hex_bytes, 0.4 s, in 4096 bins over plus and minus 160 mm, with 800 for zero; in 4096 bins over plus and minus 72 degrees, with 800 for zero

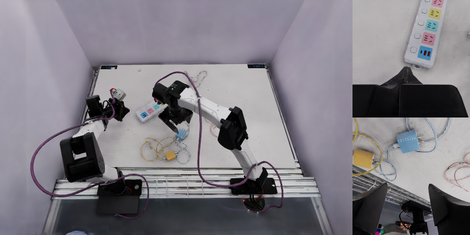R 6 810 438, 1 100 8, 71 -6 70, 69. L -269 829 546, 54 44 72, 80 -2 -59, 0. Camera 946, -2 86 51, 100 2 0

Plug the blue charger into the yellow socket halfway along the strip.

8587FA89C7C77D93C2296800800800800800800FFF
